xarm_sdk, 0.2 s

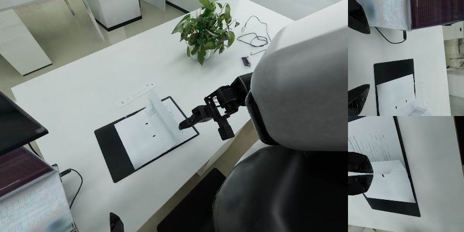R 360 -84 160, 39 46 -79, 15 82 55, 1. L 270 345 254, 79 -20 -57, -26 -97 -2, 92. Camera 115 178 798, 41 -37 -83, -67 -75 0
right.set_servo_cartesian([359.6, -83.6, 159.9, 145.2, 14.6, 159.5])
right.set_gripper_position(8)
left.set_servo_cartesian([270.2, 344.6, 253.7, -178.1, -54.9, -16.6])
left.set_gripper_position(850)

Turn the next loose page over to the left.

right.set_servo_cartesian([362.5, -69.9, 166.6, 146.1, 14.9, 160.2])
right.set_gripper_position(0)
